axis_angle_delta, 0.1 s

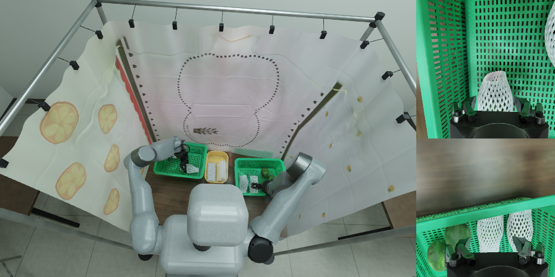R 384 -349 101, 36 9 -93, 11 98 14, 78. L 523 135 41, -15 -16 -98, 99 -8 -14, 70. Camera -86 -4 1468, 52 0 -85, 3 -100 2

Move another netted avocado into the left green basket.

right position: 1.1 0.4 -3.1; rotation: 0.22 0.87 -0.45 0.2; gripper: 7.7
left position: 0.5 0.2 1.7; rotation: -0.92 -0.30 0.25 0.5; gripper: 7.2
